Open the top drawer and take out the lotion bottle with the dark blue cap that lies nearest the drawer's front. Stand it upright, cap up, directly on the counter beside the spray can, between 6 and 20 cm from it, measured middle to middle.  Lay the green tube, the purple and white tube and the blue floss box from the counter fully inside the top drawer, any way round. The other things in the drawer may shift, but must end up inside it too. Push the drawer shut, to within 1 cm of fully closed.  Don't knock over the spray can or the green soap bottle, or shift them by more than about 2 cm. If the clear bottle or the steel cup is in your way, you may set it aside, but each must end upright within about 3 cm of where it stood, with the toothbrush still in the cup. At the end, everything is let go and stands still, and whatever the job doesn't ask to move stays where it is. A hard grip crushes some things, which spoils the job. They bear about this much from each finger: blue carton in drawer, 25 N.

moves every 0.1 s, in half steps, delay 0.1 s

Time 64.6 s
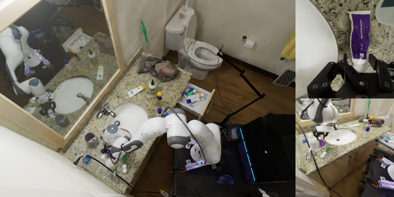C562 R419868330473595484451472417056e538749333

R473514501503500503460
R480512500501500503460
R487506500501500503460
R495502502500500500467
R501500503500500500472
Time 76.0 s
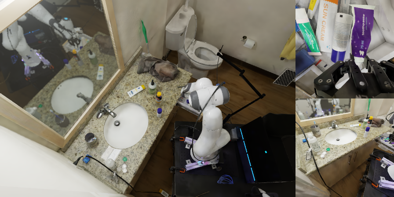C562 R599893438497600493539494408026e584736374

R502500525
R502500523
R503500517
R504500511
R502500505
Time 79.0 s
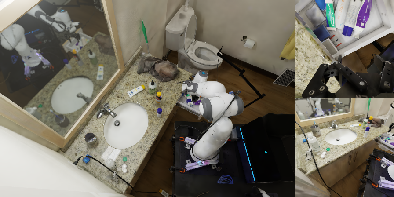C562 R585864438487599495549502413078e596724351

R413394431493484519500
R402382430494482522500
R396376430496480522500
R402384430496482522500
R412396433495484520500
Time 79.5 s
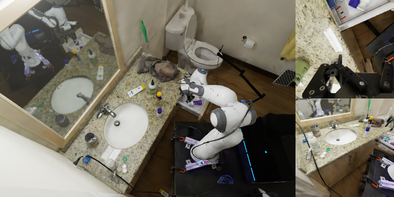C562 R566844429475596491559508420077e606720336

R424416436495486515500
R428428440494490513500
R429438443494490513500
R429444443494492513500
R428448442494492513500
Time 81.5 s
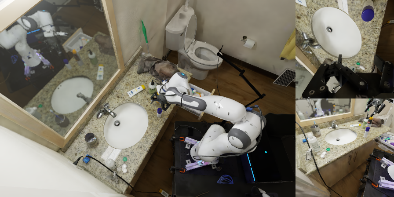C562 R508812391454586478575524439077e618722323

R413484455496498505500
R410488456
R409494458497498503500
R407496457
R406500456497498501500
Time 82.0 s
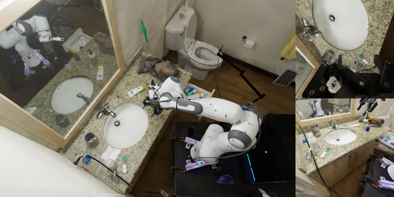C562 R493809380451584476576528441077e615721325

R403502457
R403502457496498500500
R403504457
R403504457496500500500
R401506456497500501500
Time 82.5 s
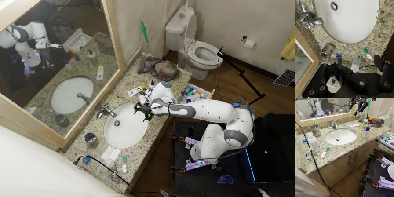C562 R479809370450583474577529444077e608720327

R400506454497500501500
R400508454497498501500
R400508454
R398510453496500500500
R398510453496500500500
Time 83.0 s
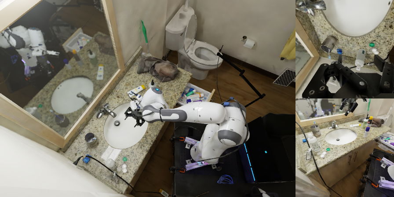C562 R464809360449581473578531446077e599720329

R397512452496500500500
R397514452497500501500
R395516451497500501500
R397516450497498501500
R396518449
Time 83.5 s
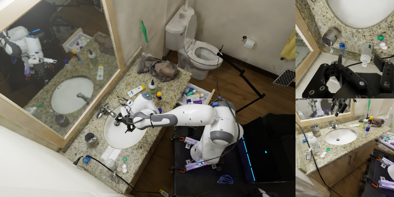C562 R449810350448580471579533448077e588721330

R396520449496500500500
R396522449495500502500
R396528449
R396532449497502501500
R396534449497502501500
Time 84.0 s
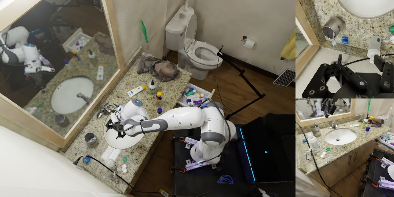C562 R434812340446579470579534449077e576723331

R396540448
R398546448497502501500
R399552451497504501500
R403558453499504502500
R404564451499506502500
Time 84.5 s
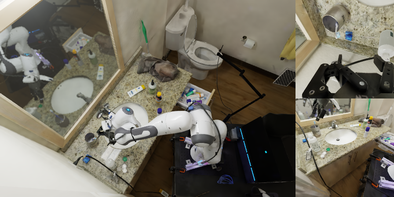C562 R419818330445578470578536450077e563728330

R409564453497506501500
R427552466
R439552474
R449550481
R455550483
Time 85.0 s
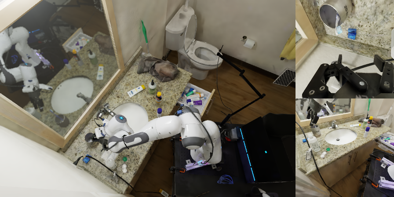C562 R409826324444577471577537449077e553734329

R460548482
R464544483
R468540483
R471534487
R473532487
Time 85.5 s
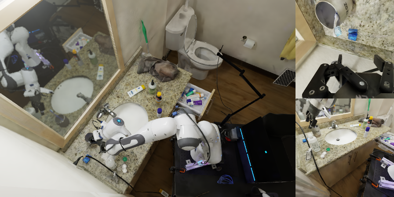C562 R406831322444577471577537448077e548738329

R475532488
R475532486
R477530487497502501500
R481526489
R484522492
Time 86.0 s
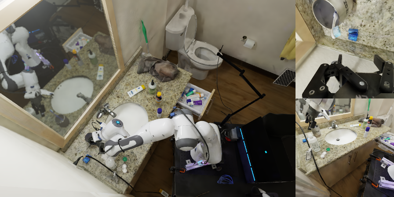C562 R404833321443577471577537447077e546740329

R485520493
R486518496
R486518496
R488516497
R491512496
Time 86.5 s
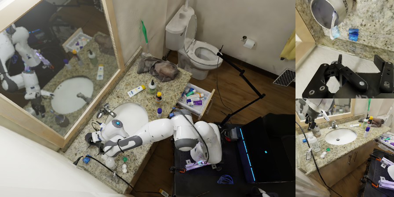C562 R403835320443577471576537447077e545741328

R495506497
hold
hold
R503496499
R504498500
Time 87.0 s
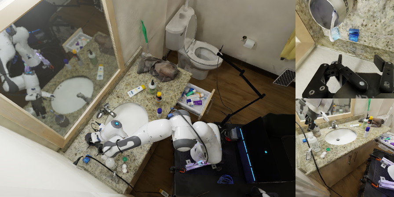C562 R402836320443577471576537447077e543742328

R504498500
R504498500
R504498502
R504498502
R504498502
R504498502
R496514498
R487530494503502499500
R478550490501506498500
R467566485500508500500
R459574483498510499500
R451576482496512500500
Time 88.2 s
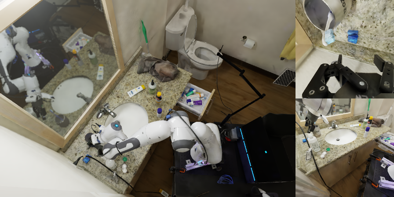C562 R400843318443577472576537446077e540746327

R447572482490520502500
R444570483484526501500
R446562484479532502500
R448556485477534502500
R451548486479534502500
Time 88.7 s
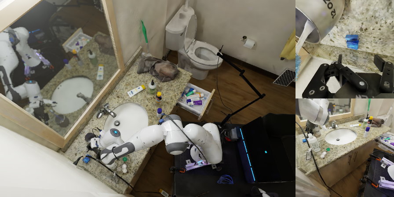C562 R394854315439575475567533434077e533754326

R455542488480530500500
R459538490482526496500
R460536492483524494500
R459536494485520489500
R459538494486516487500
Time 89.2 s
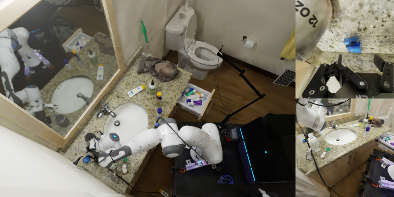C562 R389861314437574478556524421077e529762323

R460540492488514483500
R461540493489512482500
R469534495492508483500
R473532496492510483500
R478530496492510483500
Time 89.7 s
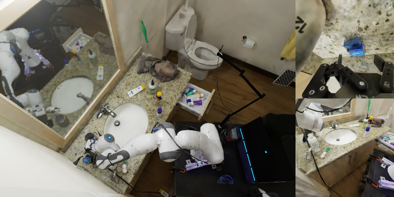C562 R384865313442578477552514416077e526768319

R478530496492510483500
R481530498494508484500
R481530498494510484500
R483532499494512484500
R483532499495512482500
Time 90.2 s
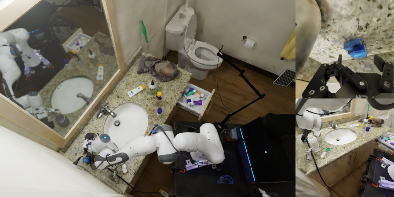C562 R382867312446581477547506412077e524773318

R487528499496508485500
R491522500498504490500
R495520502499502493500
R497518501501502494500
R499516502501500494500
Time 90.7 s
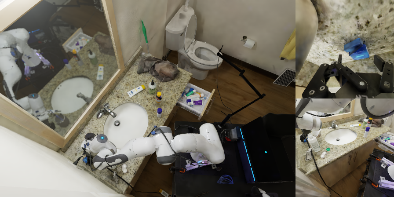C562 R380869312448582477544503410077e523777317

R499516502501500494500
R499514502
R499510502
R500506500
hold
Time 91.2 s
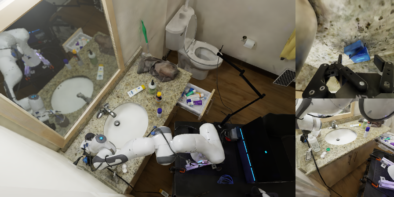C562 R380871312450584478544502410077e522779317

hold
hold
hold
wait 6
R502498501500500500460
R502498501500500500460
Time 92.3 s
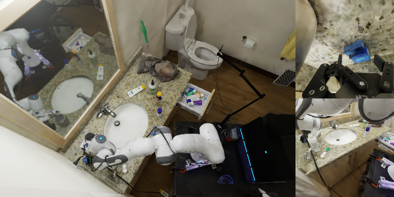C562 R380871312450584478544503410074e522779317

R502498501500500500460
R502498501500500500460
R502498501500500500460
R502500501500500500460
R503500499500500500460
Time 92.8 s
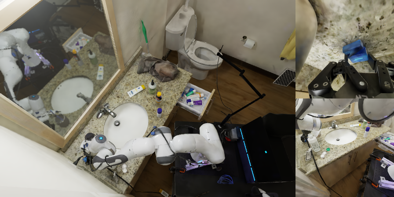C562 R380871312450584478544503410052e522779317

R503500499500500500460
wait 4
R509492500504494506490
R515482500507488514490
R522472501510482522490
R530466503511480525490
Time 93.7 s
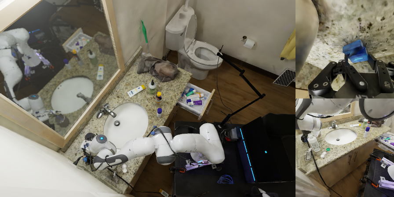C562 R380870312447582478548507413052e523776318

R535460505511482525490
R540458508511484523490
R541458510512486521490
R542458513511488518490
R543460518513486515490
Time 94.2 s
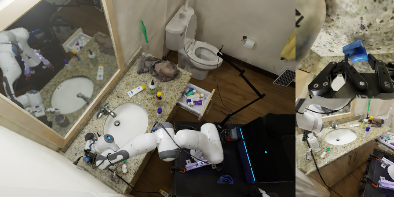C562 R384863312438575477555520419052e526767322

R541460521515484511490
R543456526518476508490
R544450529522470506490
R549438532523466502490
R554428532522462499490
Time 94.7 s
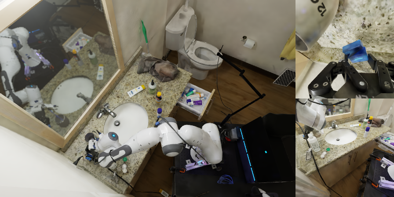C562 R390855314438574475566533432052e531758326

R560416532517470497490
R564406538512476497490
R567402540508484497490
R570402539503488497490
R565414535503494497490
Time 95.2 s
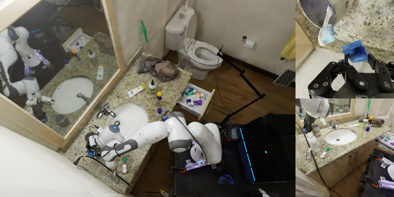C562 R398839318442576471576537446052e540746328

R557426533
R541454526
R527478519
R515494516
R506502516
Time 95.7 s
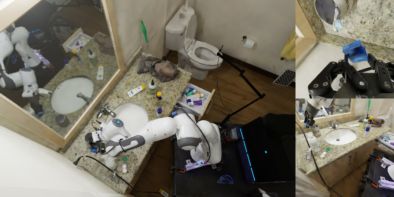C562 R406829320443577471577537448052e549738329

R500500513
R496496509
R495494502
R494492499
R495494497
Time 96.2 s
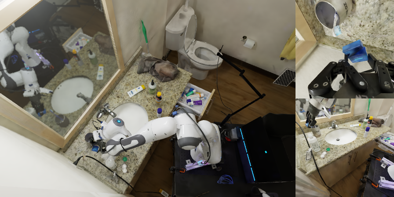C562 R406830322444578472577537448052e549737329

R495494497
R495496497
R495498497
R494500499
R494500499
R496500500
R496502500
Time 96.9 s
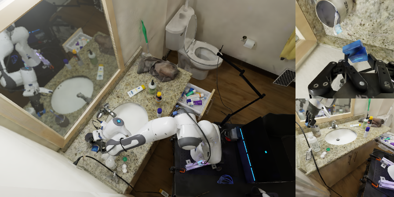C562 R406829322443577472577537447052e550737330

R496504500
R497504501
R497504501
R497504501
R515500511498500499490
R532498521
R556492537496498498490
R580486546495496497490
R599480548495494496490
R611476547495496496490
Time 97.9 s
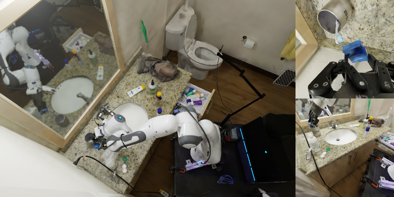C562 R411829329445578470577534446051e553735332

R617474543495496496490
R619476538496496498490
R619478538496496498490
R620480540496498498490
R618482541496498498490
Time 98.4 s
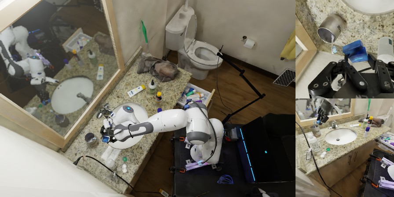C562 R426826338448579467579530446051e564729334

R619484544496498498490
R617484543496500498490
R615484542496500498490
R614484540496500498490
R614484540496502498490
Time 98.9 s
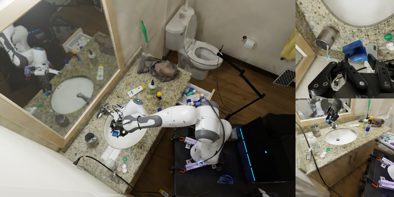C562 R443825348451580465580525445051e575724333

R612484539496502498490
R612486539496502498490
R612488539496502498490
R612490539
R612492539498502499490
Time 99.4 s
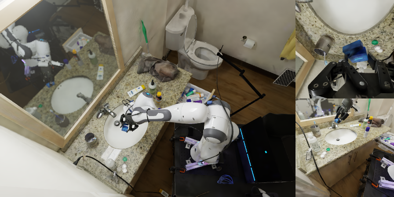C562 R459823357452580463579520442051e586721332

R612492539498504499490
R610492538498504499490
R609492535498506499490
R609494535498506499490
R608496534498506499490
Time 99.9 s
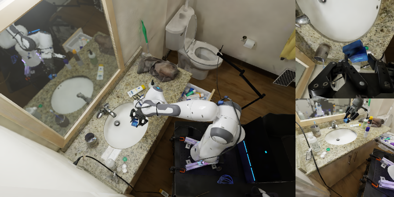C562 R476823366454581463577516438051e596720331

R608498533498508499490
R607498532498508499490
R605500531498510499490
R603500530498512499490
R603502530498512499490
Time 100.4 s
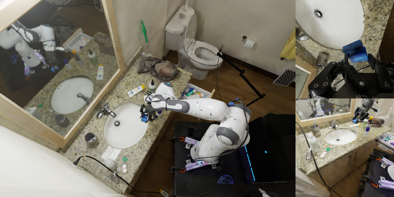C562 R494825375455582464573511433051e605720328

R602504527499514497490
R600506527497516497490
R599506524497518497490
R597508523496518498490
R596508525498518499490
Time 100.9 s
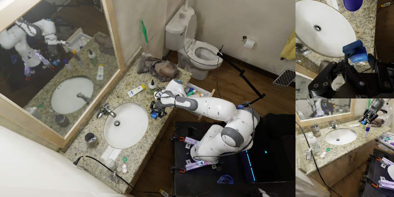C562 R511828383455583467567507426051e611720324

R596510525498520499490
R594512526499520497490
R591514527499522497490
R589516528499522497490
R586516529498522499490
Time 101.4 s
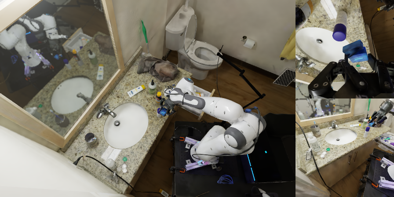C562 R528832391455584471558503418051e616721321

R584518532498522499490
R583520536498522499490
R580522537499522497490
R576526540499524497490
R575530543500524496490
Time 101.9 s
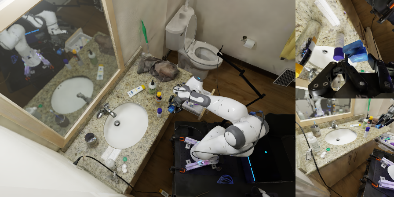C562 R543836399454585475546499411051e617722320

R572536549500524496490
R569542556503526495490
R567548564503526495490
R566548568503526493490
R561550572505526494490
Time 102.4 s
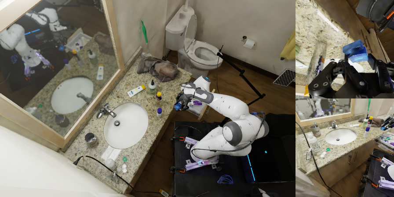C562 R557842407453586481531496405051e615721323

R558550580505526494490
R554552582505526494490
R550554587506526496490
R547558590506526496490
R547560590507526494490
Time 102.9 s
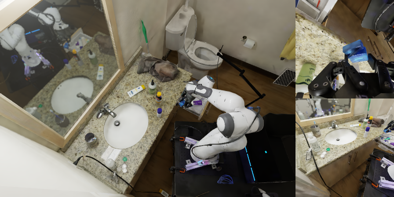C562 R567851419454588489515495401051e609721333

R541562592508526493490
R539564593508526493490
R534566593508526493490
R536568594508526493490
R538570595509526491490
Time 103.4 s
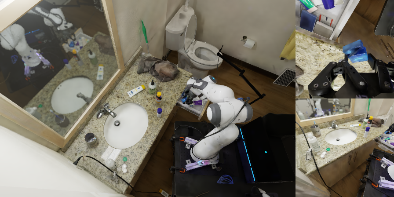C562 R573861433455589498496496400051e599723347

R538570595509524491490
R539572593510524489490
R540572594508524488490
R544572591508524488490
R539580582507520490490
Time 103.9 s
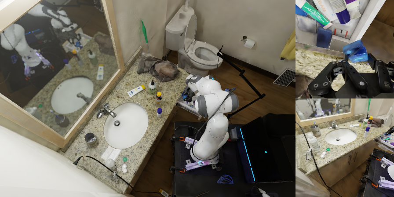C562 R579872446459591506480497402051e588729362

R533586571508518493490
R530586560508514493490
R525570545508510493490
R520560533507506494490
R512550526507502494490
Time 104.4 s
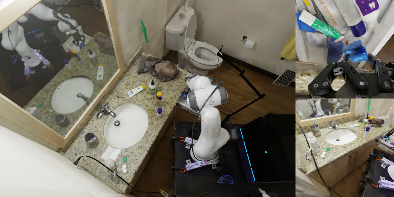C562 R582886454461592509471498404051e581738375

R510542520509500495490
R511536518509500495490
R512524517509500495490
R513520515508500497490
R511518514508502497490
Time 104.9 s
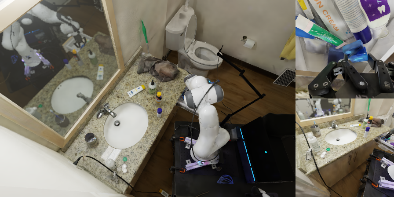C562 R582892455462592510471498404051e579742379

R511520514508502497490
R510522511506500496490
R510520511507500494490
R510518511507500494490
R512518508506500496490
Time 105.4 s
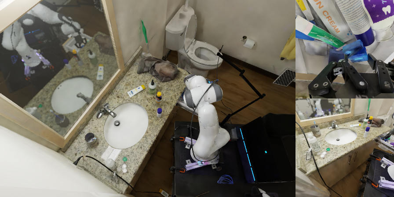C562 R582894456461592510471498404051e578744381

R515516507506500496490
R516514503506500496490
R514514502506500496514
R514512502504500495513
R512510503504500495513
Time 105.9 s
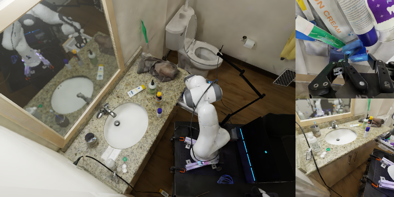C562 R582895456461592511471499404057e578745382

R511506505504500495507
R506502505
R502498505
R500496504
R499496502
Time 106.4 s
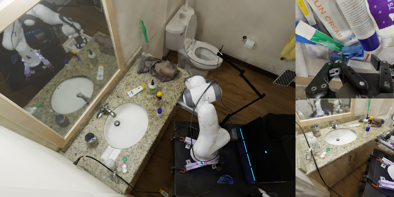C562 R584897456463592512471501404064e578746382

R499496502
R498496499
hold
hold
hold
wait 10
